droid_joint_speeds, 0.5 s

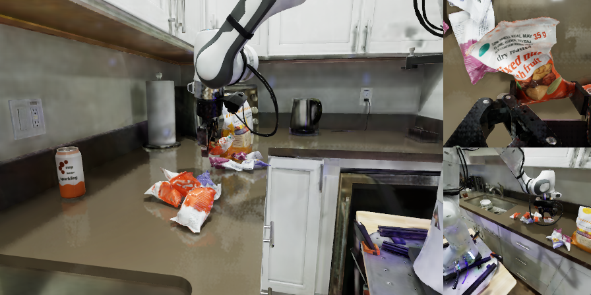R joints -14 17 -6 -120 -7 145 -21, 575 -233 86, 9 -16 -98, -11 98 -17, 66. Camera 237 529 282, 35 -91 -22, -93 -36 0

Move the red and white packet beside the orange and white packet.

[0.04, -0.45, 0.17, -0.57, 0.24, 0.17, -0.90, 0.71]
